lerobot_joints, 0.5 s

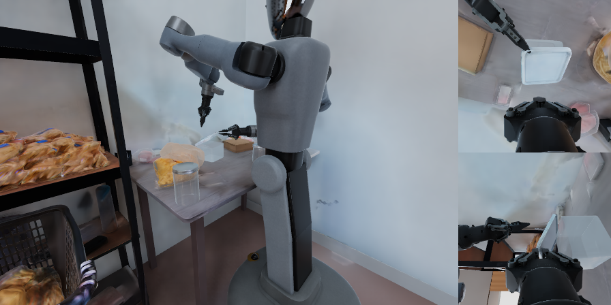R joints -32 27 -37 100 136 -16 -30, 466 -73 159, 51 86 1, 0 1 -100, 8. L joints 130 80 -96 -79 -4 -7 71, 563 -20 195, 26 7 -96, -25 97 0, 0. Camera -383 712 397, 67 -68 -30, -72 -70 0
{"right_j1.pos": -31.7, "right_j2.pos": 26.6, "right_j3.pos": -36.9, "right_j4.pos": 99.7, "right_j5.pos": 136.5, "right_j6.pos": -16.5, "right_j7.pos": -30.1, "right_grip.pos": 8, "left_j1.pos": 129.9, "left_j2.pos": 80.4, "left_j3.pos": -95.5, "left_j4.pos": -79.1, "left_j5.pos": -4.3, "left_j6.pos": -6.9, "left_j7.pos": 71.3, "left_grip.pos": 0}

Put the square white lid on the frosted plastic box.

{"right_j1.pos": -32.7, "right_j2.pos": 25.1, "right_j3.pos": -37.5, "right_j4.pos": 100.2, "right_j5.pos": 136.0, "right_j6.pos": -16.3, "right_j7.pos": -30.3, "right_grip.pos": 0, "left_j1.pos": 129.9, "left_j2.pos": 80.4, "left_j3.pos": -95.5, "left_j4.pos": -79.1, "left_j5.pos": -4.3, "left_j6.pos": -6.9, "left_j7.pos": 71.3, "left_grip.pos": 0}
